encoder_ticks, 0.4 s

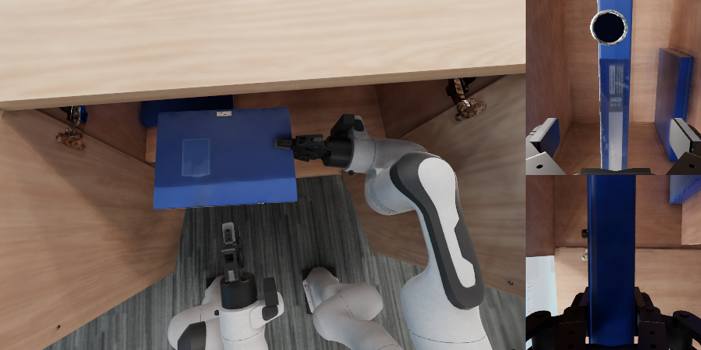R joints 21 -19 -19 -116 86 104 -53, 507 -32 685, 18 98 0, 1 0 -100, 27. L joints 11 -82 -30 -158 -9 168 24, 330 99 685, 100 8 0, 0 0 -100, 85. Camera 338 31 1148, 21 -2 -98, -7 -100 1
2289,1837,1831,733,3026,3234,1439,27,2171,1114,1706,251,1943,3961,2323,85

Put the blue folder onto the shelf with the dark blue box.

2278,1844,1839,741,3031,3230,1444,0,2167,1092,1706,246,1932,3945,2332,85
